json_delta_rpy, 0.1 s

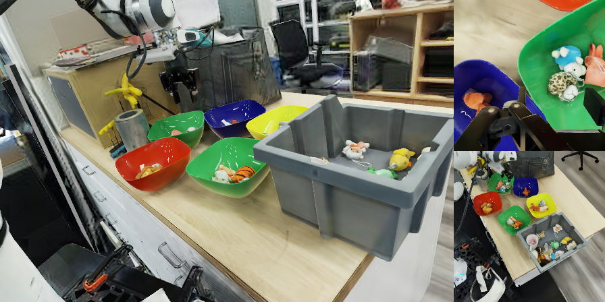R 669 182 168, -3 0 -100, -1 100 0, 65. Camera -26 -396 425, 73 50 -46, 45 -87 -21

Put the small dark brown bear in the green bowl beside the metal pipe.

{"arm": {"position": {"x": -9.4, "y": -26.0, "z": 4.0}, "rotation": {"roll": 0.4, "pitch": 0.6, "yaw": -2.7}, "grip": 0.73}}
